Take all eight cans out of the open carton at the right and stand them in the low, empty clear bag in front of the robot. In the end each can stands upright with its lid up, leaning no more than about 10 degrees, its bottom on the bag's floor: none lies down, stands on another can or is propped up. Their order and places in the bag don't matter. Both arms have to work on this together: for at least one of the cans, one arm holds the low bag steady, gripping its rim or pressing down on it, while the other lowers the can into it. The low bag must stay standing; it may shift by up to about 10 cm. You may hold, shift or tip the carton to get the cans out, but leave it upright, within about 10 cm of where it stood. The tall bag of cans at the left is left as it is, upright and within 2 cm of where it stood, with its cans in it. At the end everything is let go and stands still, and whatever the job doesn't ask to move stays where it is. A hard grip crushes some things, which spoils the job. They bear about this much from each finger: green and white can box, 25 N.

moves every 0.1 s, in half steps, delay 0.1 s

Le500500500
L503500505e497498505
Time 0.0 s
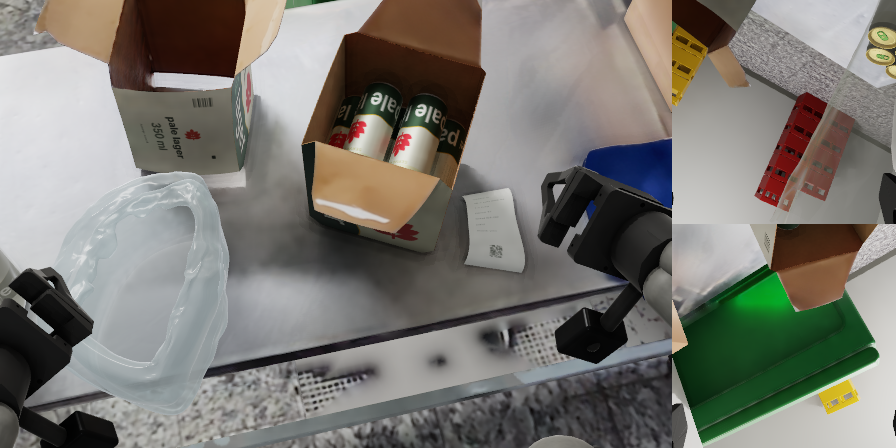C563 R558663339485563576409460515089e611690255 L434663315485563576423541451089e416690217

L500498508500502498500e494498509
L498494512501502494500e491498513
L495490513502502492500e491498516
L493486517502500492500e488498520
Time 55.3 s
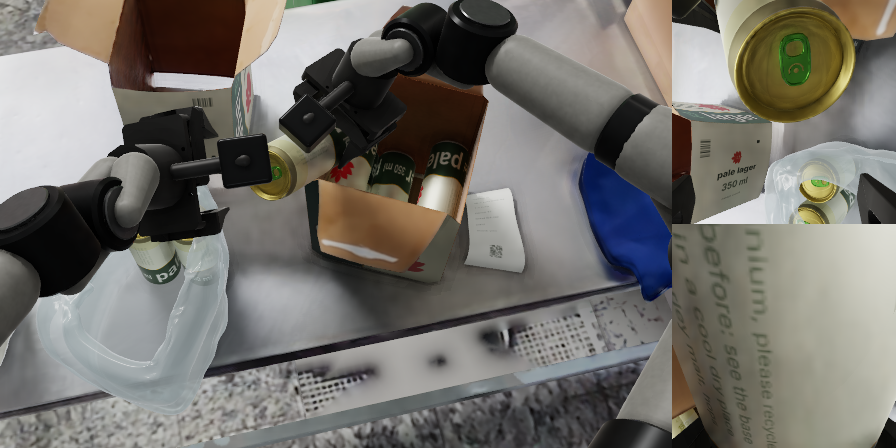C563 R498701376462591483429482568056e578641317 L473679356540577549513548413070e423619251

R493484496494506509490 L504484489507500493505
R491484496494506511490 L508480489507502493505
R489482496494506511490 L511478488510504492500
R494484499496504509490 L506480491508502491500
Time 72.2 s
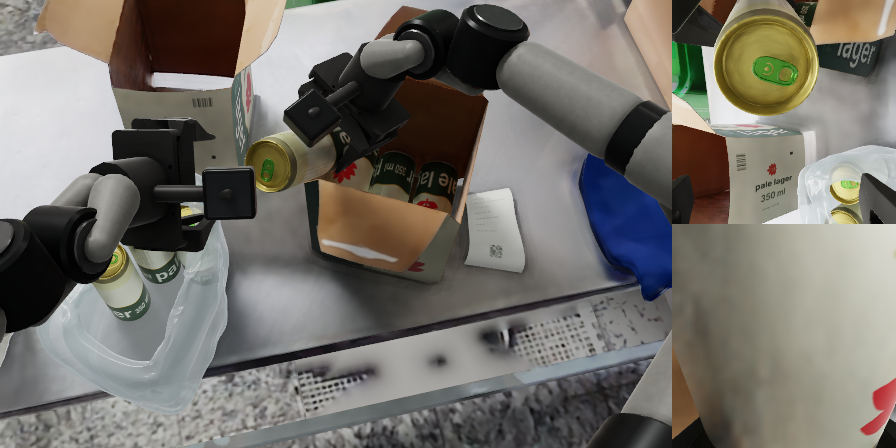C563 R498702374455587480434483573056e580643317 L472674352546571554502560420071e421620243

R487478502498504508490 L517488495505502493500
R487478502498504508490 L515488495503502495500
R490480500498502510490 L513490495503500495500
R490478500498502510490 L515488495503500495500
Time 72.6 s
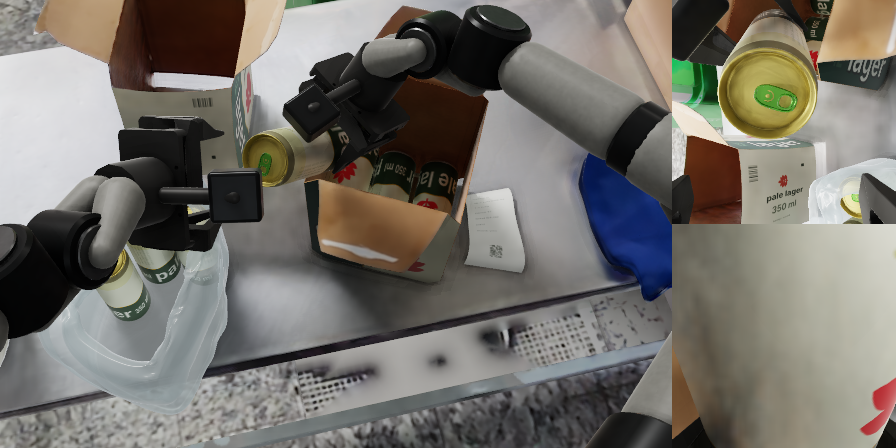C563 R498701374452585479436483575056e580643317 L474672352548567556502563422071e421620242

R489480502498502508490 L513490495503502495500
R489480502 L507494497
R491480502 L505498497
R491480502 L503500496
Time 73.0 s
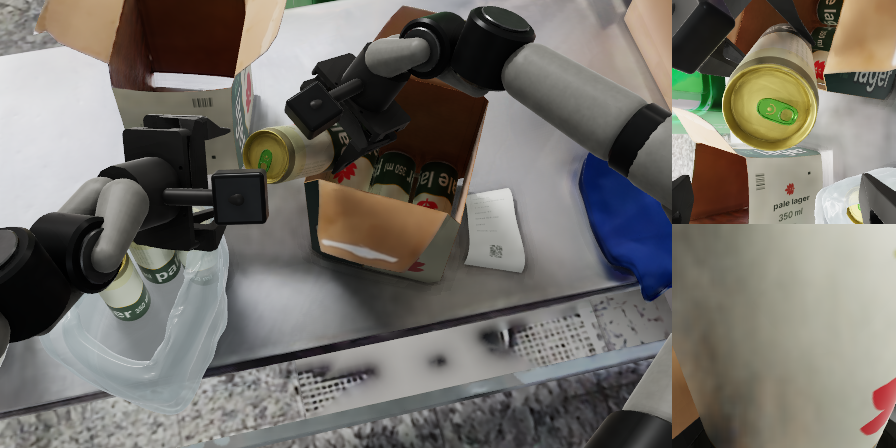C563 R497701374451584478438483576056e581644317 L476670352550565557503564424071e421620242

R491480502 L503500496
R493484503 L505500497
R496490501 L504500499
R496492501
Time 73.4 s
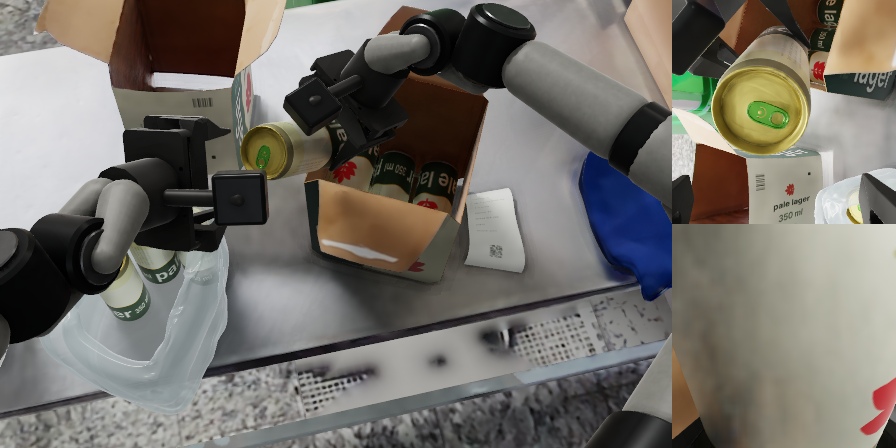C563 R497699374449583478438482576056e581643316 L476670351550565557503564424071e421620242

R498496500
hold
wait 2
L512504513497500504500
L522510525493498507500
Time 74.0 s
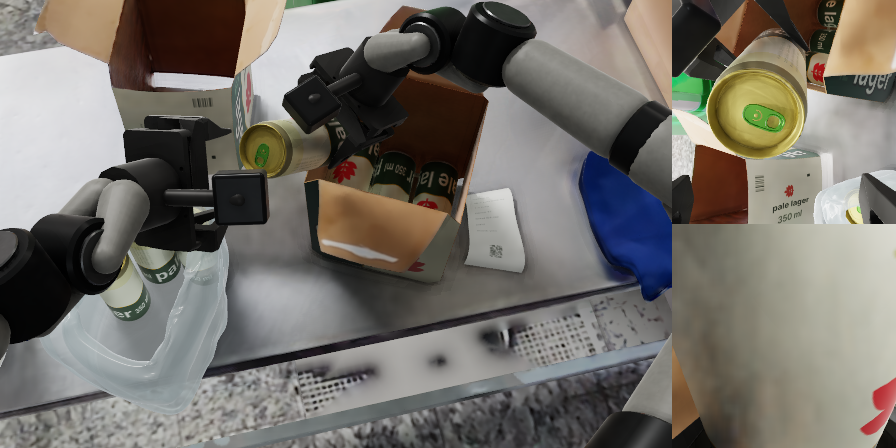C563 R496699374449583478438482576056e581643316 L476670351550565557503564424071e421620242

L532518533490500508500
L534524535490502508500
L532534535493500507500
L531542531493500503500
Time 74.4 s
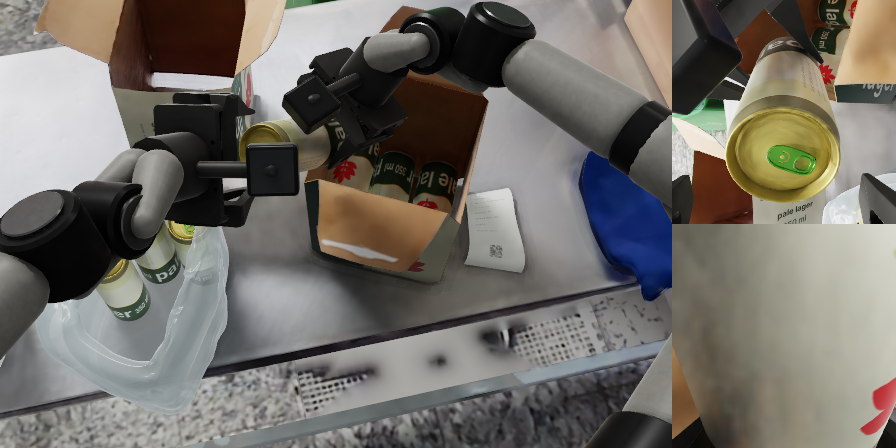C563 R496699374449583478438482576056e581643316 L482672358547569555501562421071e423619252

L522538523
L513526517
L506512511500500502491
L500508508500500502491
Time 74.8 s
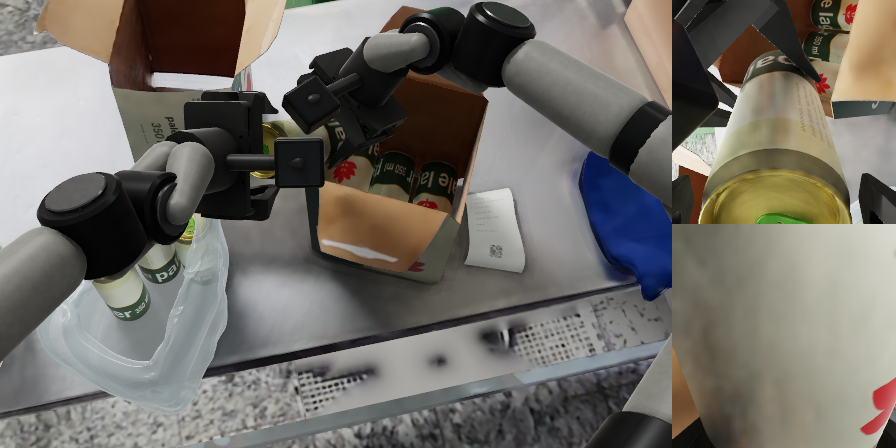C563 R496699374449583478438482576056e581643316 L487678362547571553500560420070e424620260

L497504505500500500477
L495504503500500500483
L493500503502498502490
L493502503500498502490
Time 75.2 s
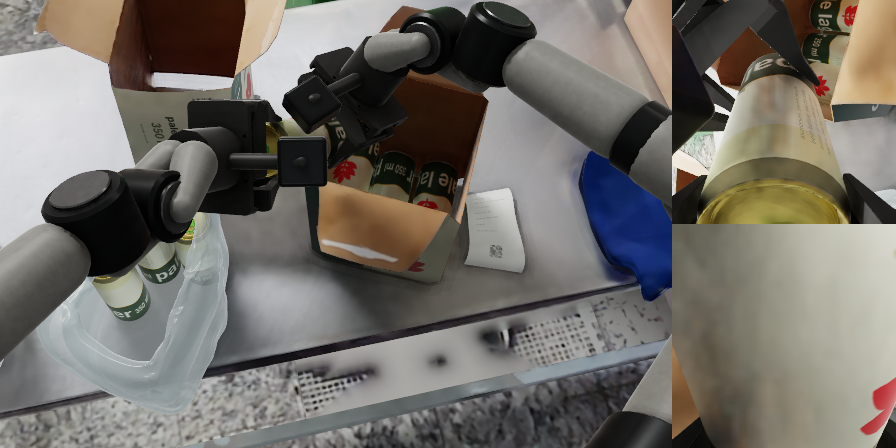C563 R496698374449583479438482576056e581643316 L487679362547571552500559419056e424620261

R500500500500500500523 L496502501500500500490
R500500498500500500523 L496502501
R500502500500500498518 L496500501
R504508501 L498498502
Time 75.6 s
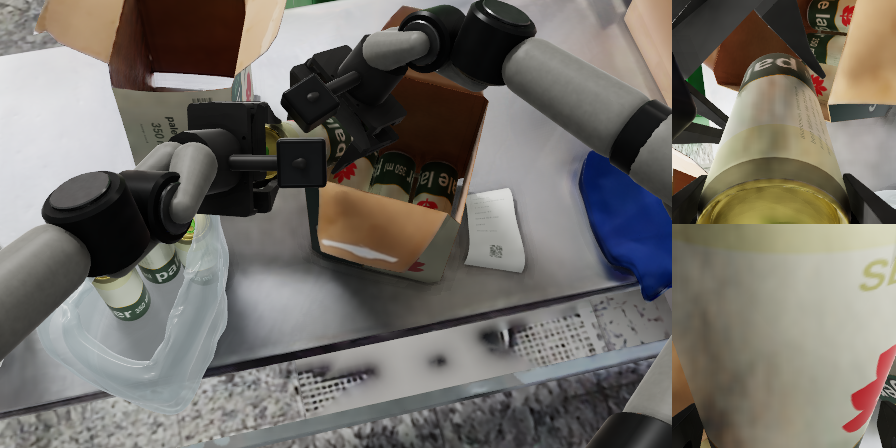C563 R496697374448583479438481576076e581643316 L487680362547571552501559419056e424621261

R504508501 L498496502
R504508499 L498496502
R502506498 L500496502
R517480505
R534454515500500498500
R545438521502500498500
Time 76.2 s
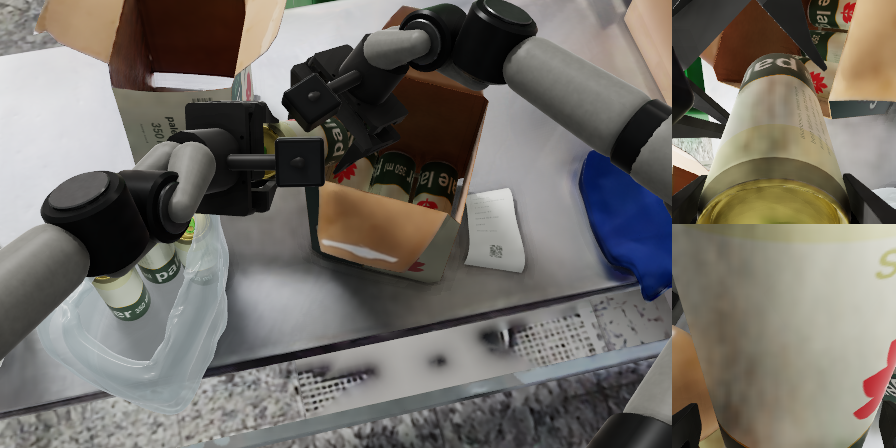C563 R497696375449583479438482576077e581642316 L486680362547571552501559419056e424620261

R536458525512492490500 L481496482491502513490
R528494522520482480500 L460494465479506522490
R522512523523478476500 L447492457476506526490
R516512520521478476500 L439494459476504526490
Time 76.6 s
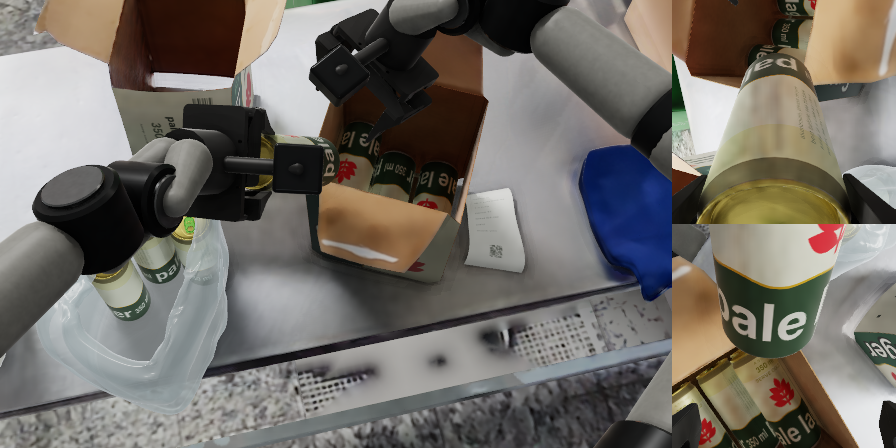C563 R505690380458589484431480570077e581639315 L483679357541580543491551414056e425618258

R518510524523480476495 L443500458474504527490
R518508524523480476495 L445502456474504527490
R518510522521480476494 L445506456475504525490
R520512522522480474500 L444506456475504525490
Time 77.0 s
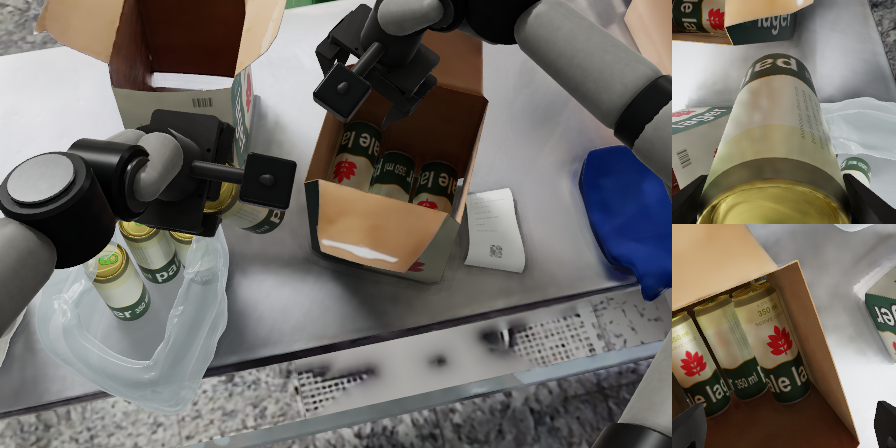C563 R509693385474596494419482556072e577639317 L472678349526593526480532407056e426616253

R520512522524480474500 L444510456475504525490
R518512522521480478500e480484500 L449510457477504524490
R512512513513488484500e482484498 L467508471485502515490
R508506512511490488500 L474508478487502512490
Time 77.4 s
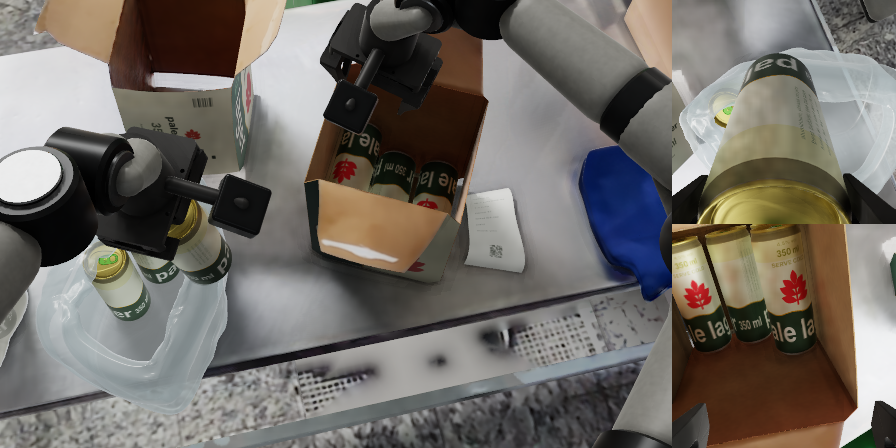C563 R513696389490599505411489543070e575637317 L463679341511599510472513405056e427614251

R505500513513488488500 L472510476485502513490
R506506511513490488500 L470510476485502513490
R506506509510492490500 L477508481488502510490
R505506505505494493500 L485506485493502507490
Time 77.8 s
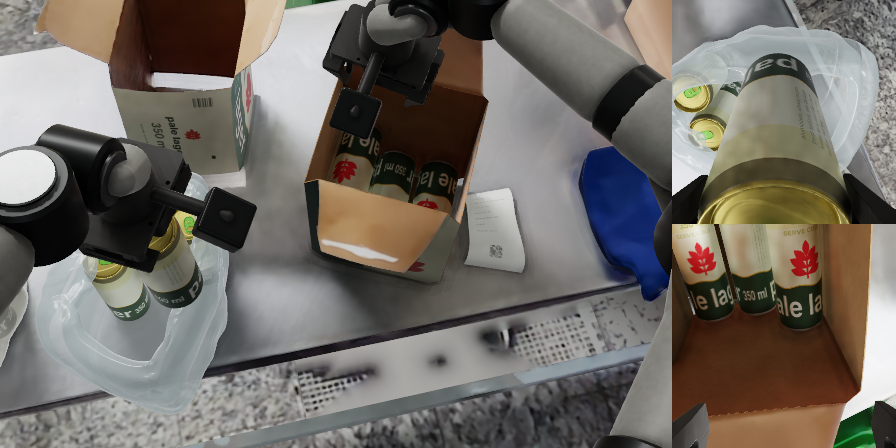C563 R515696392497599513407493537070e573636317 L458680337503600502470503405056e428614250

R505506507508492491494 L490508490495500505490
R506508509510492490494 L495508493
R508508510508490489500 L497506495
R507506507508490489500 L497506495
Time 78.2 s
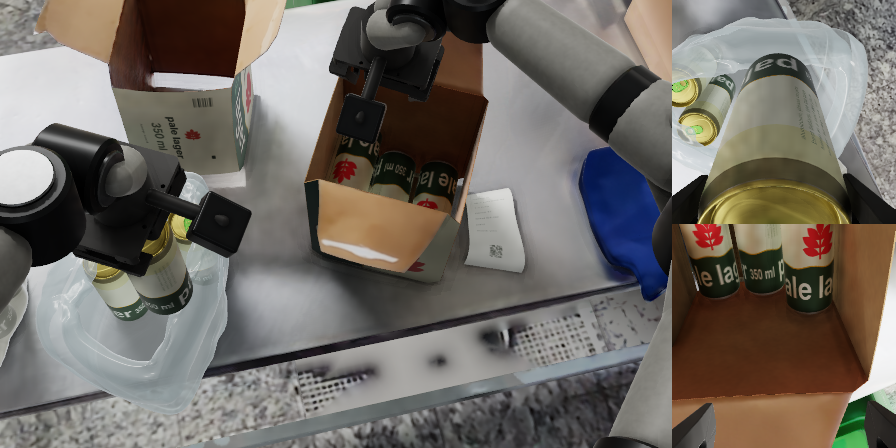C563 R517697393502598518406496533064e573636317 L456680336500600501469501405056e428614250

R504506509510490490500 L497506495
R505504505505494493500 L499506496
L500504498
hold
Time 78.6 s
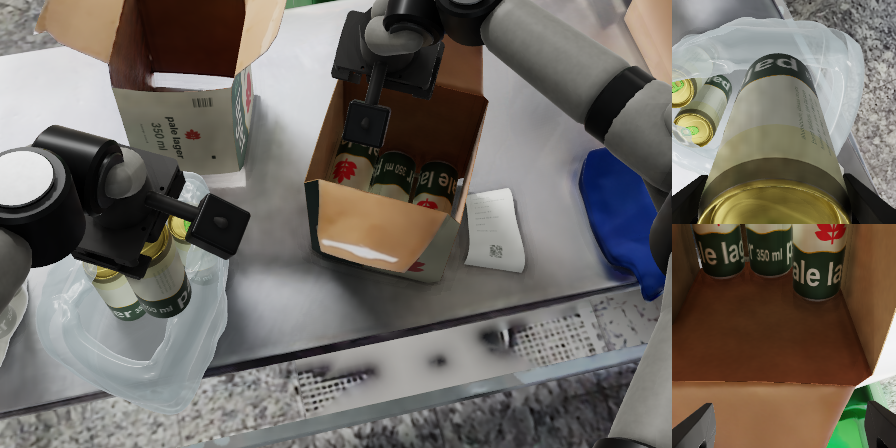C563 R518698395506597522404499528064e572636317 L456681335500600500469500405056e428614250

hold
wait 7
R498528512504502509500 L496508499
R497556524507504516500 L494514501
R497578524504504519500 L493518503
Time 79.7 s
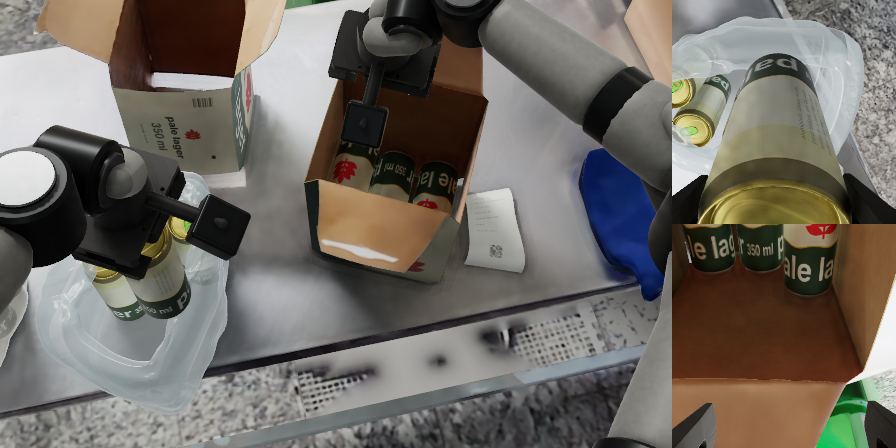C563 R516700397503597525404495527064e572636318 L455681335500600499469499405056e428614250

R505560513500504512500 L497512504
R503552517504504513500 L497512505
R499556526507504518500 L496514507503500496490
R498572528506504520500 L495518507
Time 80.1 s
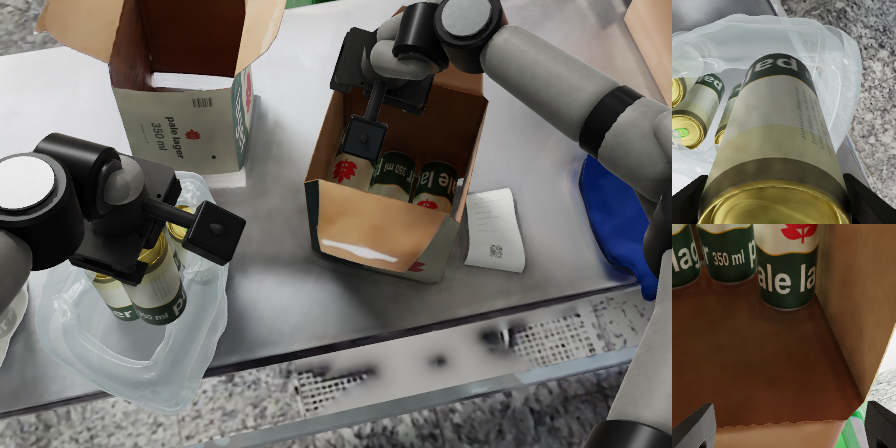C563 R515711400493596529405485528064e573643319 L454684335499600498470498405056e427614251

R503554517502504513500 L497512504
R495550513502504511495 L497512505
R488556518505502513495 L496512507
R489570516504502513500 L495516505
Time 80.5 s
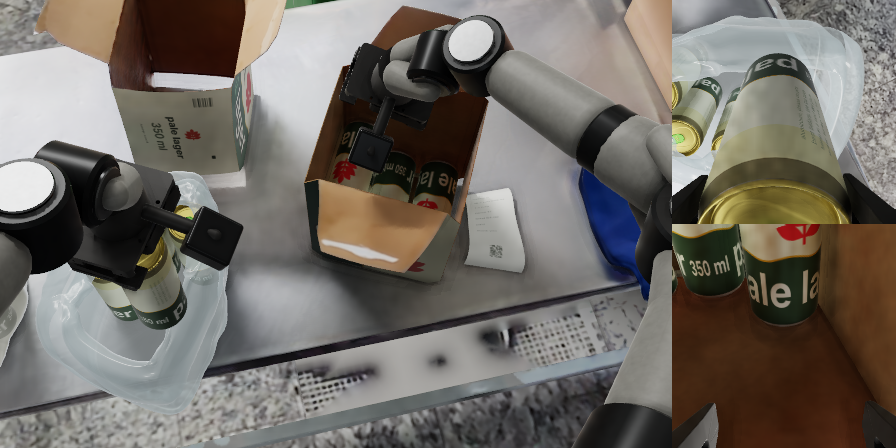C563 R516723404486594532407477529061e574649321 L454688335500600498469498405056e427615251

R496556509500502510500 L497512505
R493538507501502506500 L499510506
R488528508 L498506508
R489528506 L497508505
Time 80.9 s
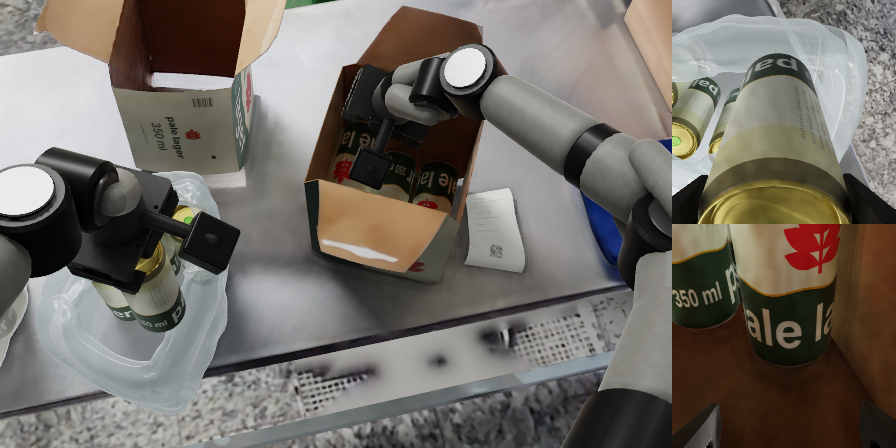C563 R516734405483593532408473530059e573655323 L453690335500600497470498405056e426616252

R491528502 L497508505
R495522505 L497504505
R495516505 L499502506
R493512505 L499502506
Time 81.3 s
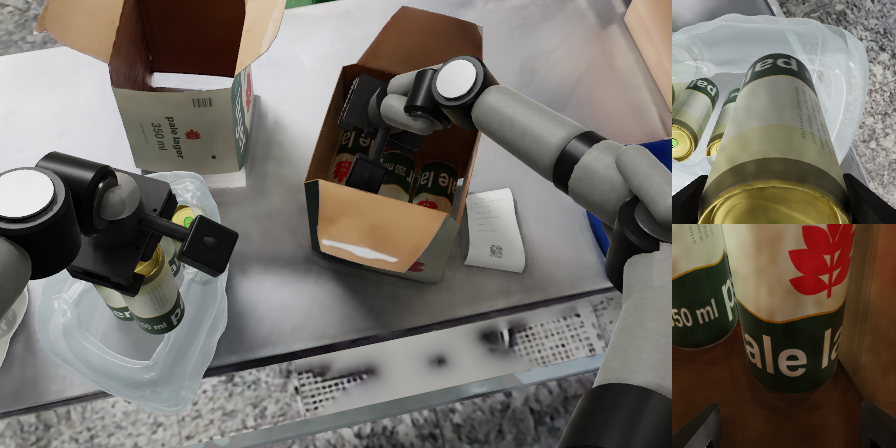C563 R515740406483593532408473529059e571659324 L452692335500600497469498405056e426616252

R493510505 L499504506
R495512505 L499504506
R495512505 L499502506
R495508505 L499500506
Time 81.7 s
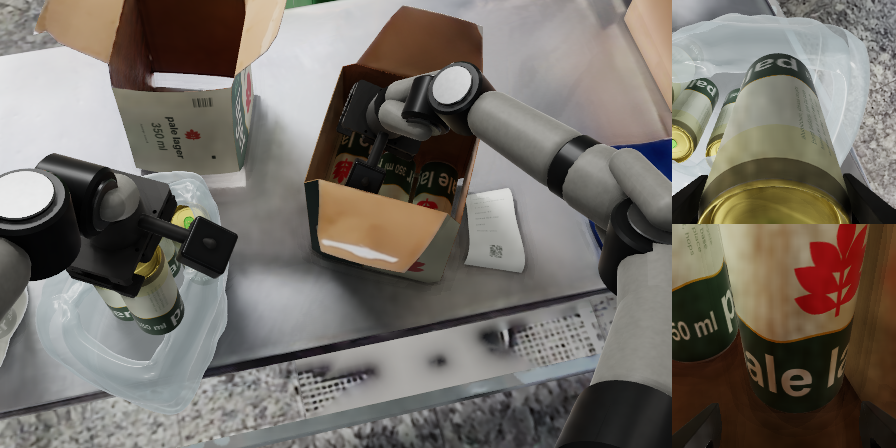C563 R515742406483593532408473529059e570660324 L452692335500600497470498405056e426616253

R495502505 L499500506
R495496507 L499500506
R497496505 L499500506
R497496505 L499500504
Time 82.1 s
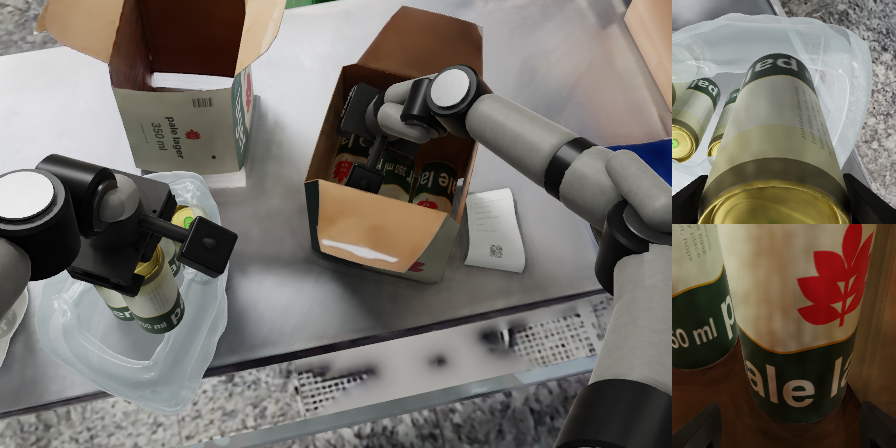C563 R514744406483593532408473529059e570661324 L452693336501600498469498405056e426616253

hold
hold
hold
hold
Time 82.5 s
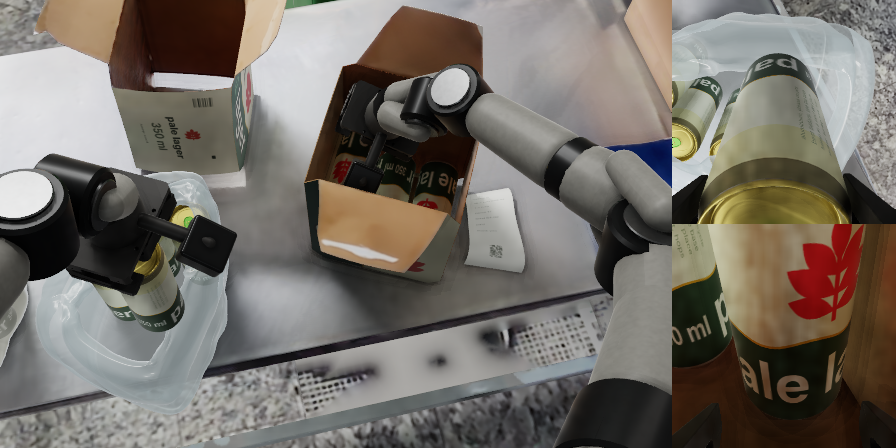C563 R514743406482593532409472530059e569662325 L452693336501600499470499405056e426617253

R491514502 L500526502
R483528505 L499552504
R484536501 L502574498
R489534496 L503578495
R498522500 L505562495
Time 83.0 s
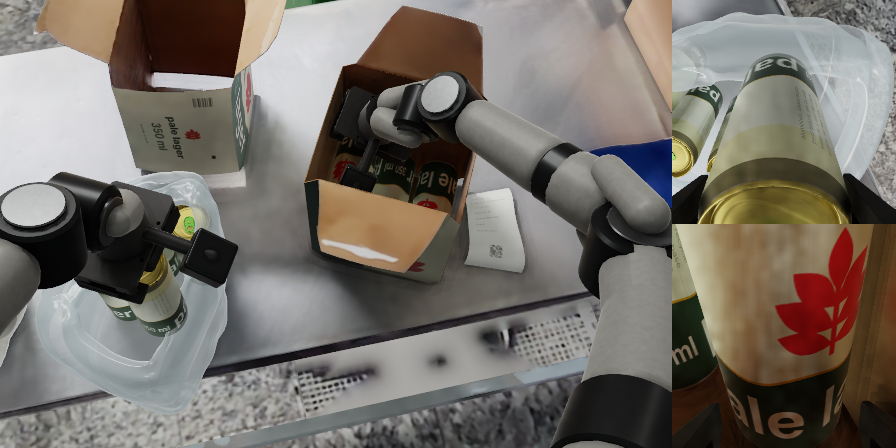C563 R512748407482593533409472530059e567665325 L451703337501600499469500405056e425619256

R502518500 L509560496
R500520500 L509566496
R500522498 L507570493
R498524498 L506574491
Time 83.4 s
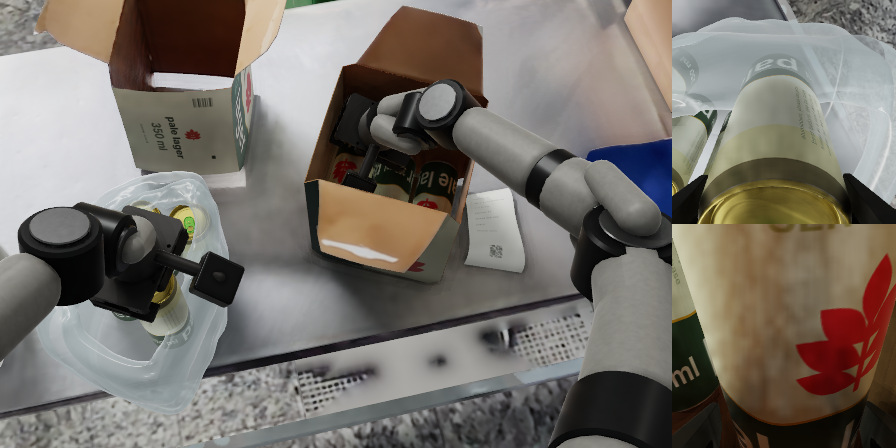C563 R512752407481593533409471530059e566667326 L452715337501600500469500405056e424622261

R500526498 L507574493
R498520498 L507558497
R499512496500500500483 L503556496
R498506498500500500483 L500560500
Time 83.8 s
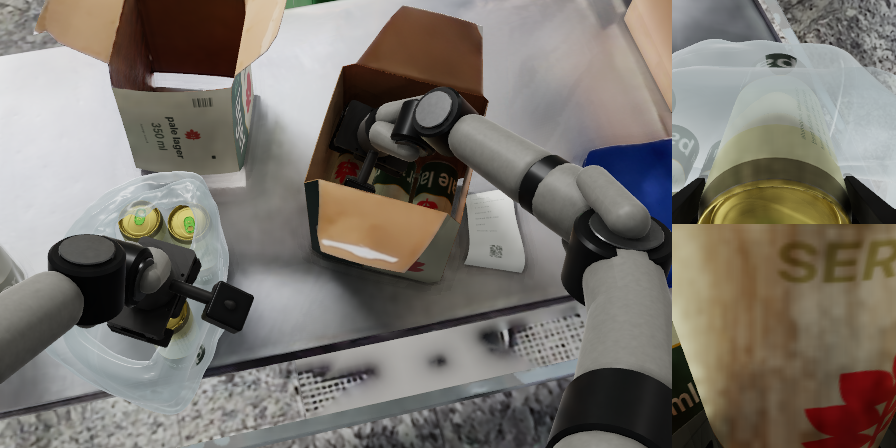C563 R512755407482593533409471530057e564669326 L453729335501600499469499405056e423627268

R500504498500500500487 L502560498
R501504496498500500487 L503552496
R505474497498500500487 L503536496
R507444497 L500522500
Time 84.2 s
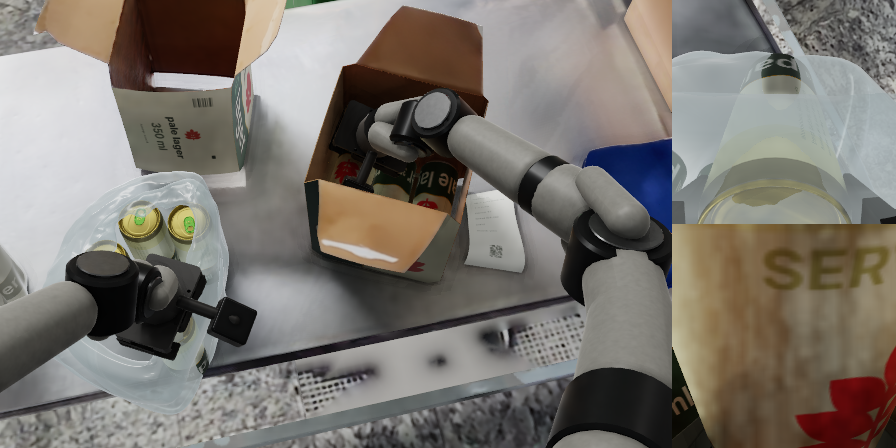C563 R511755407481592533409471530056e565669326 L453740335501600498469499405056e422632273

R508438502 L500510500
R510424510503500495490 L500506500498500500514
R512422500498498489490 L500502500498500500507
R508412500498496489490
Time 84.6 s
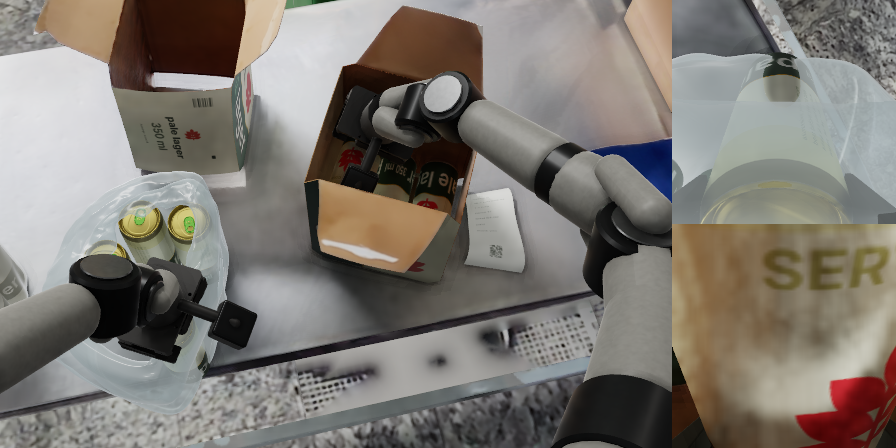C563 R513745407483593532408473530056e568663325 L452742335501600499469499405061e422633274

R506438501499498494490 L504500499
R510438500495498483490 L505500497
R516434493490496469490 L504498499
R505438503496496479490
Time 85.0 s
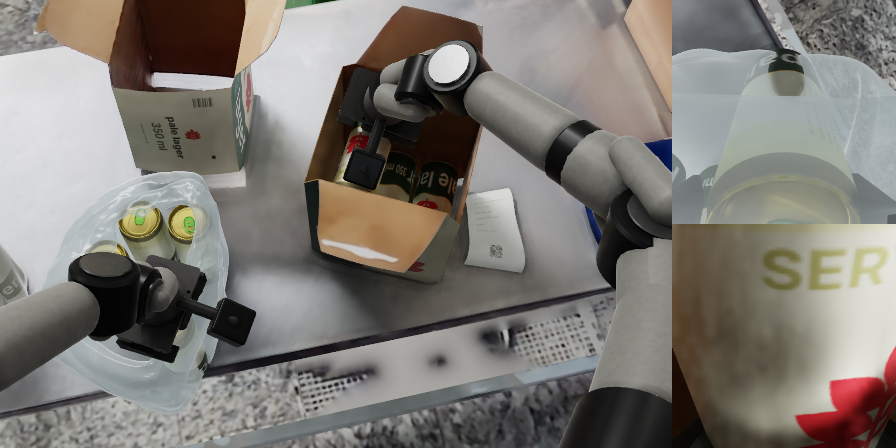C563 R517735406494596528406486529056e568656324 L452742336501600499469499405062e422633274

R493416503499494485490 L500470498
R504400493494494480490 L500438498
R511368496498498487490 L504404503
R502356498 L495390503
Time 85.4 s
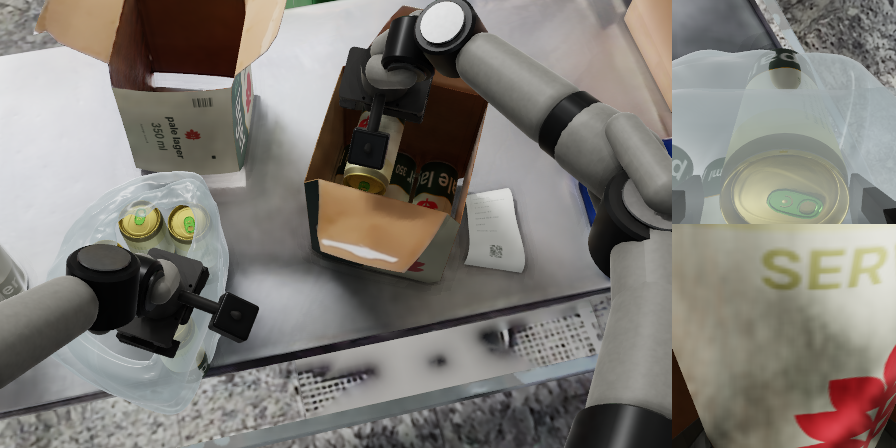C563 R519721404507597524404501527056e566648324 L453734336500600498468498405062e423630271

R485402475496504507490 L502402502505496495500e495468442
R474446458489512512490 L509416506510496492500e492480447
R462474444485512513490 L510430502508496489500
R459484441485512513490 L514438503511496486500
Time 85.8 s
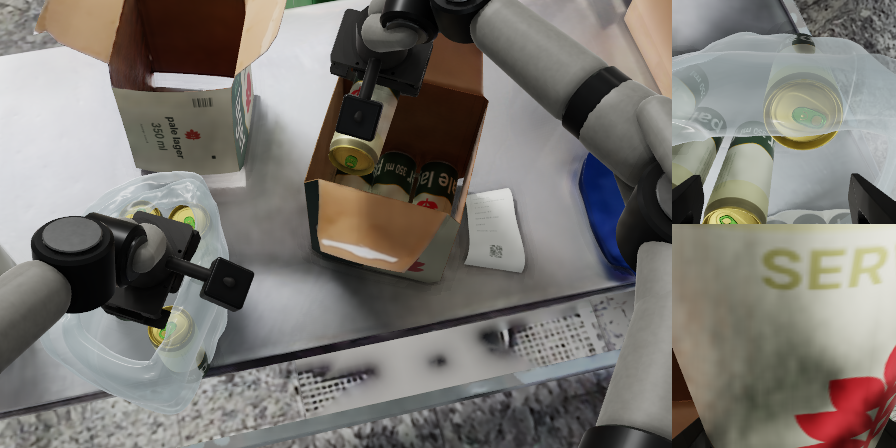C563 R515704399501598519405495531056e568640321 L454716338504600503469504405062e423623261

R457488440485514515490 L520436512518494483500
R462490444485514515490 L522442511518494481500
R462488445482516519490 L527440518521494478505
R460486447479518522490 L532434523525494475505
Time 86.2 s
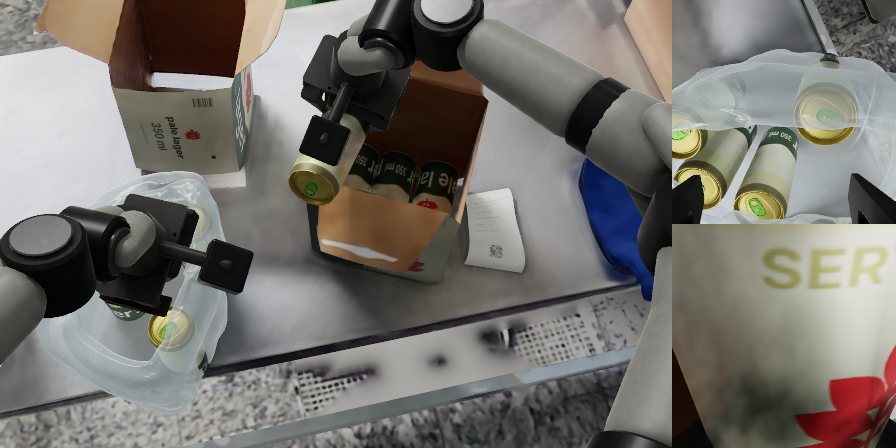C563 R505705386492599508409489541056e571638319 L459704339515598513474517405063e422621254

R478488467487512514490 L522458513516496483500
R488488479485512513490 L520458512516494483500
R487484481480518520490 L529448518521494478500
R490486488487512516490 L522458513518496483500
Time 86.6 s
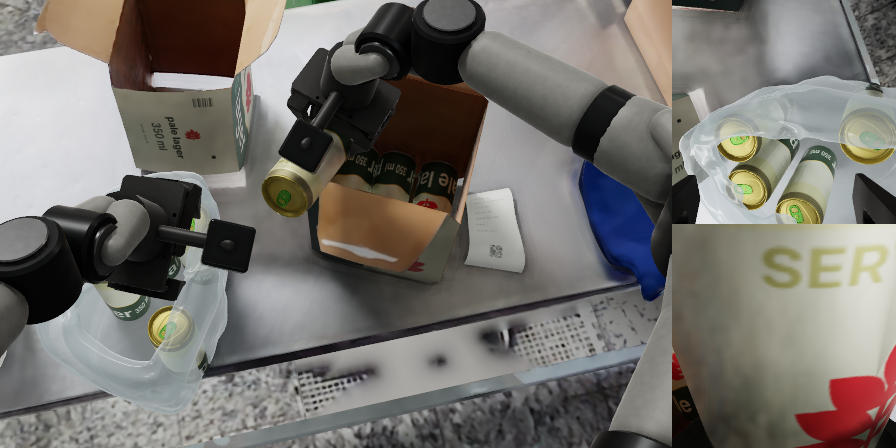C563 R501704379481598496416486552056e573638318 L464694343527592527480533408066e421621249

R491484492487512516490 L520458512518496483500
R482478488481518523490 L527446516521494476505
R487480491486512518490 L520456512516496483500
R491482494489510516490 L516462511515494485505
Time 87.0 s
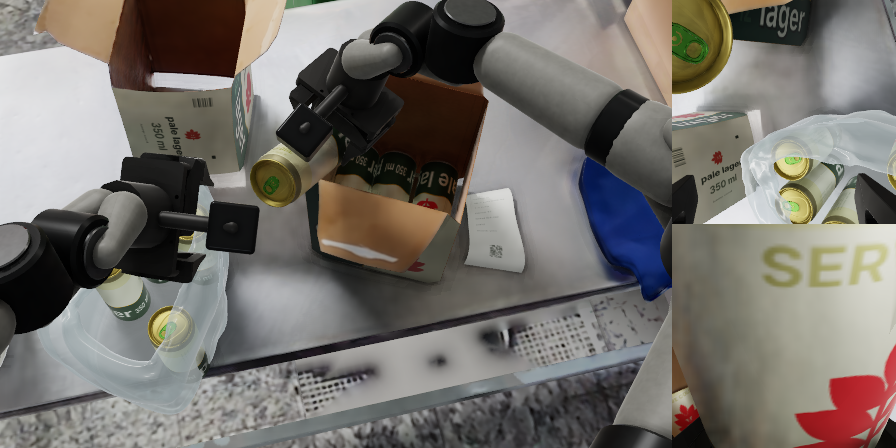C563 R499703377470595488423483562056e576640317 L469685346537584539488546412069e421621245

R489480494486512518490 L522460513516494483500
R487478493486514520490 L524456513518496483500
R493484496493508513490 L513474507510498490500
R493484496496506509490 L509478504508498491500
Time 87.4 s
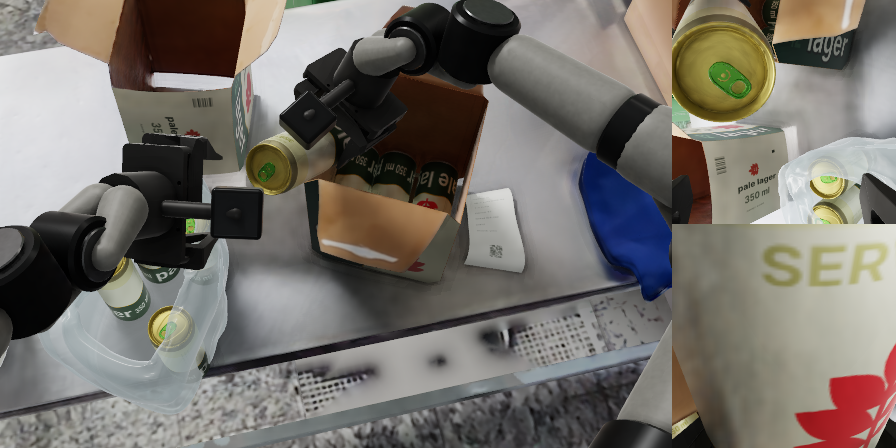C563 R498701375460590483430482569056e578641317 L472678349544576548495556417072e420621243

R491482496494506511490 L511476506508496489500
R491482496494506511490 L513474507510498490500
R492484498494506509490 L509480506508498491500
R492484498496504509490 L507482504505498493500
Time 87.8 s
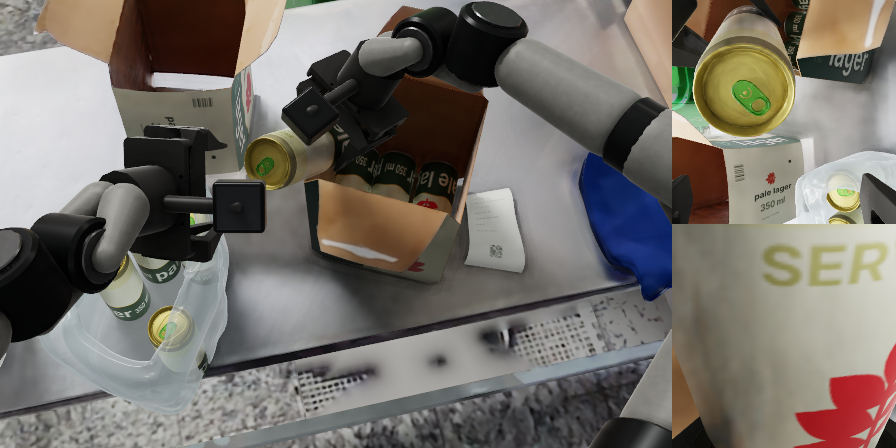C563 R498701375455587480434482573056e579641316 L474674350547571553499560420072e420621242

R490482498496504509490 L507484504505498493500
R492482498496504509490 L507484504505498493500
R490482500496504507490 L507484504505498493500
R492484500496504507490 L507486504505498493500
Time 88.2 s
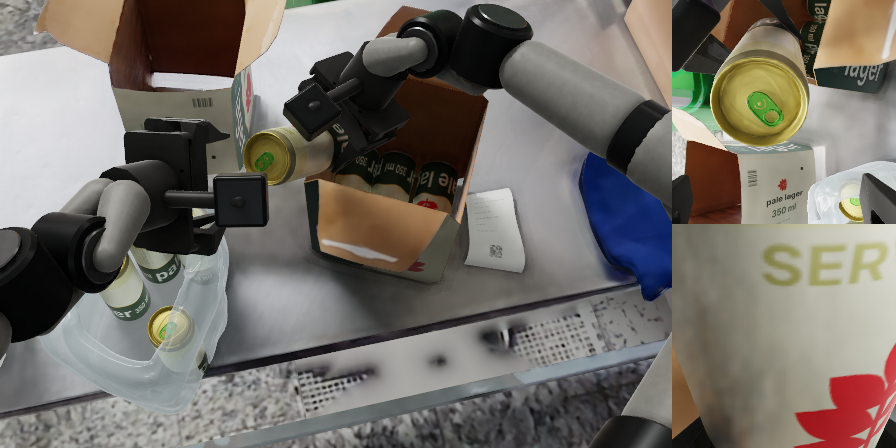C563 R497700374452585479436483575056e580642316 L476672351549567556502563422072e420621242

R492484500499502506490 L504492501
R494484501 L502494498
R494484501 L500496498
R494484501
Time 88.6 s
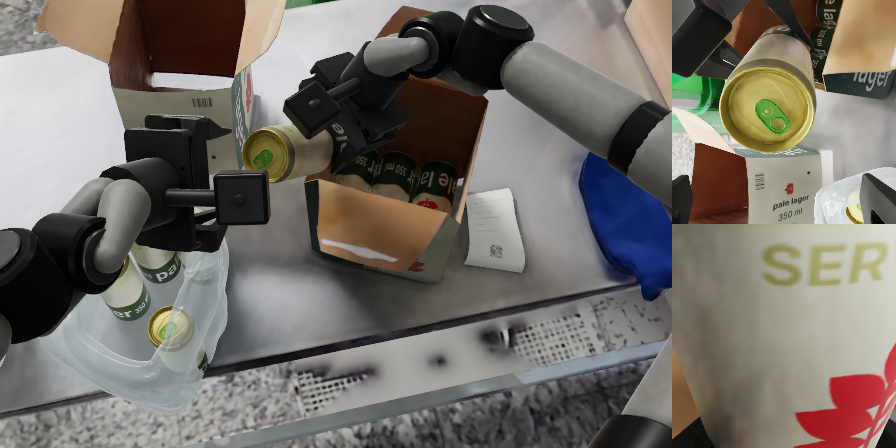C563 R497700374450584478438483576056e580642316 L476670351550566557503564423072e420621242

R496486501
R498490502
R498494502
hold
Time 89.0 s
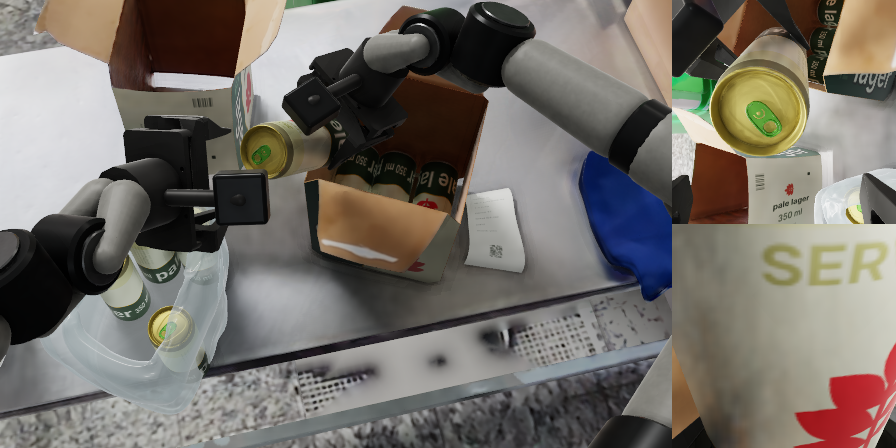C563 R496699374449583479438482576056e580642316 L476670351550565557503564424072e420621242

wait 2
L512506513495500503500
L522512525493500507500
L532518535490500510500
L534528535488500510500
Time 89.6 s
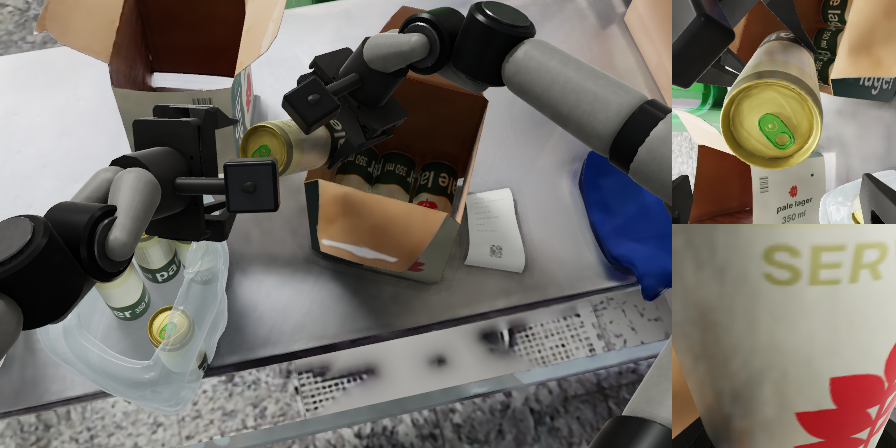C563 R496698374449583479438482576056e580642316 L479670354548567557503564423072e421620246

L532536533493502507500
L531542529495502503500
L520536524498500502496
L513526519
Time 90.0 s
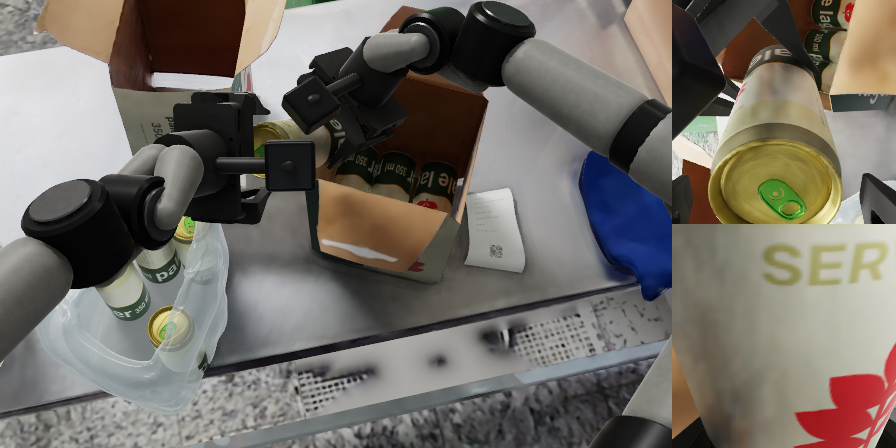C563 R496698374449583479438481576056e580642316 L485676360547571553501560420072e422620257

L504514511500500502492
L498508508500500502495
L495504507502500502479
L497502505502500502482
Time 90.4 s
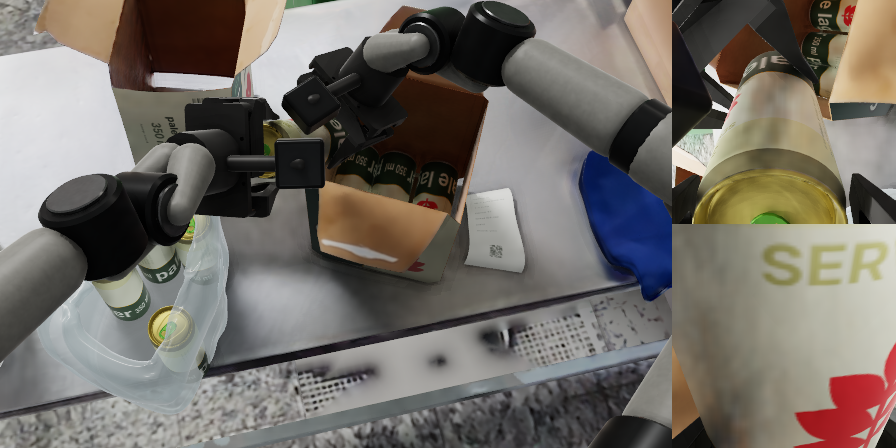C563 R496698374449583479438481576056e580642316 L486679362547571553501559420060e423621260

L498502502500500502490
L498502502500500502490
R500502498500500500523 L500502502500500502490
R500502500500500500523
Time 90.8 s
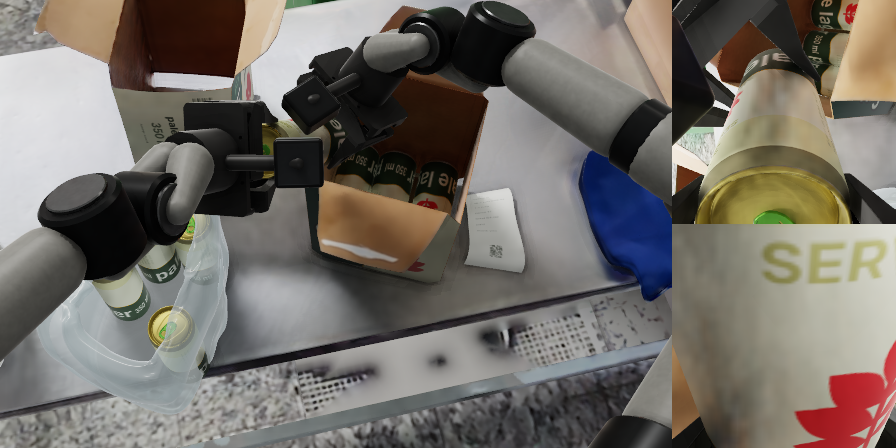C563 R496698374449583479438481576058e580642316 L486679362547571553501559420056e423621260

R500502500500500500518
R505510497 L498494502
R503510496 L498494502
R503508496 L498494502
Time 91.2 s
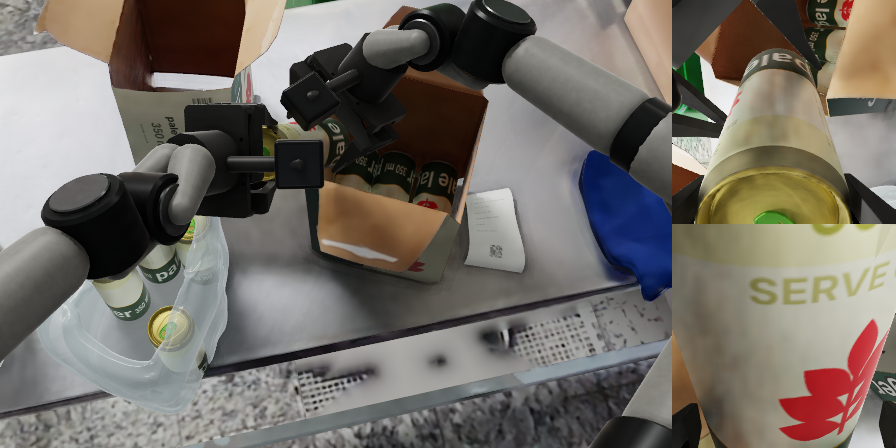C563 R496697375448583480438480576077e580641316 L486680362546572552501559419056e423622261

R502506498 L500496500
R519480506
R534454515502498498500
R546440517
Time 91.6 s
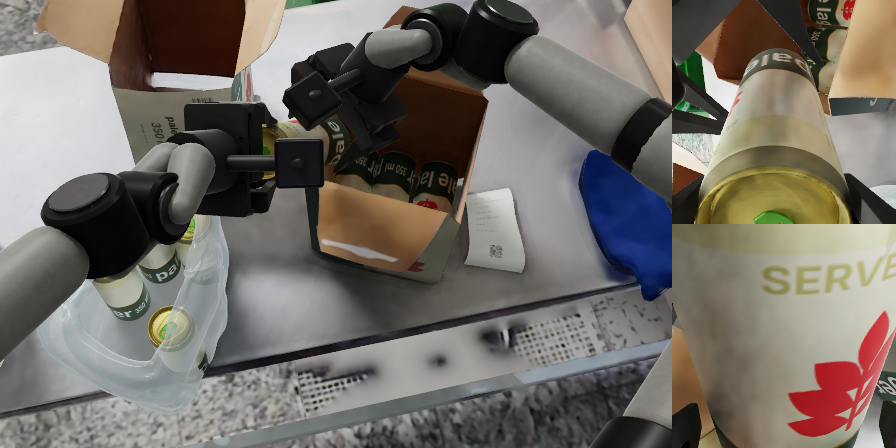C563 R498696375449583479438481576077e580641316 L486680362546572553501559419056e423621261

R540458524513492488500 L485496495494506511490
R536492522518484479500 L469496490485514522490
R533512521522478474500 L463490493483516525490
R525514519522478474500 L462488495483516523490
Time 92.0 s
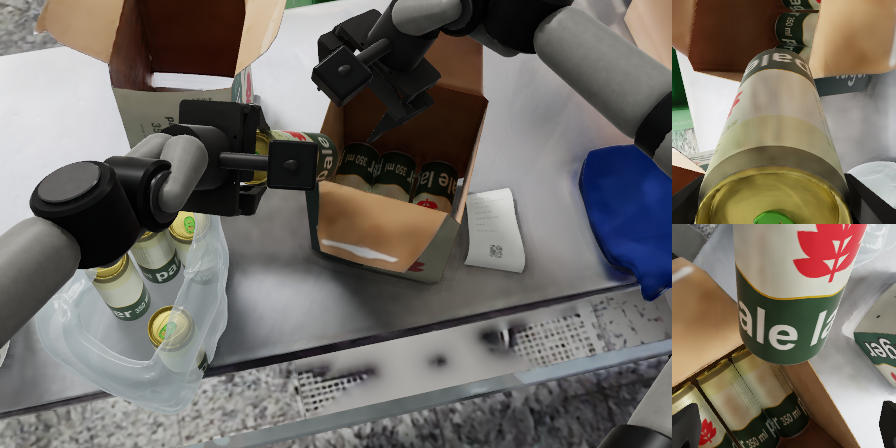C563 R506690380457589484432480570077e581638314 L482680360541580544490552415056e423620260

R524512521523480476495 L463492491483516523490
R526510522523478476495 L465496489483516525490
R531514520522478474494 L467498489483516525490
R531514520522480474500 L467498491481516523490
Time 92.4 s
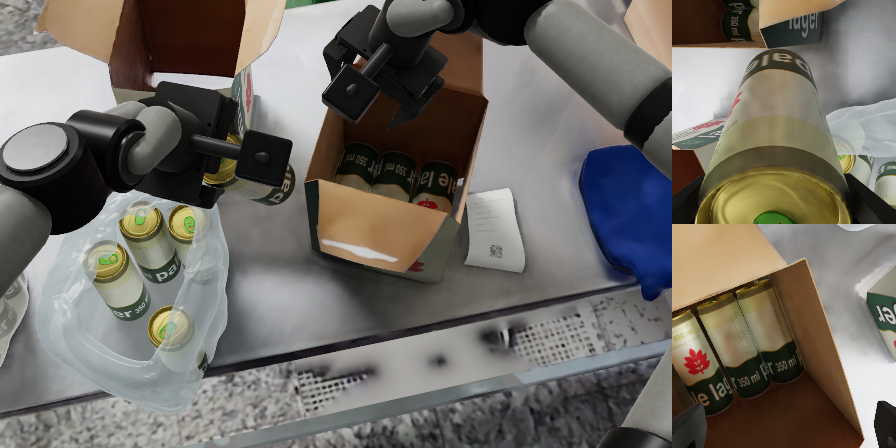C563 R510692383472596493421481558072e579637315 L474679359532589531475540412056e425619260

R529512520524480474500 L465502491481516523490
R530516522522480474500 L463504491481516525490
R527516520519482475500e486486499 L467508489483516523490
R519512516518484481500e486486497 L475506493486514520490
